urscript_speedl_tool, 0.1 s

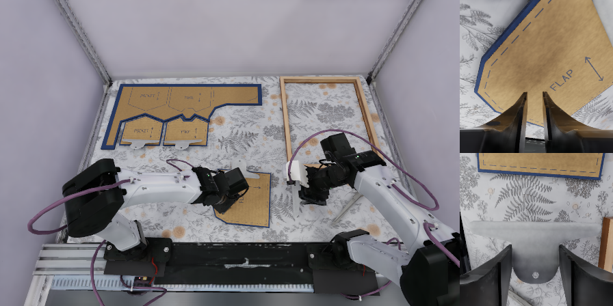R 203 759 285, -57 82 4, 3 -2 100, 51. L -19 821 278, 8 94 33, 71 -29 64, 15. Camera 855, -2 87 49, 100 2 0

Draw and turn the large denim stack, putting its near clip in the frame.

speedl(in_tool([-0.034, 0.250, -0.043, -0.51, -0.09, 0.81]), a=5) # right
rq_move(226) # right
speedl(in_tool([0.000, 0.000, 0.000, 0.00, 0.00, 0.00]), a=5) # left
rq_move(208) # left
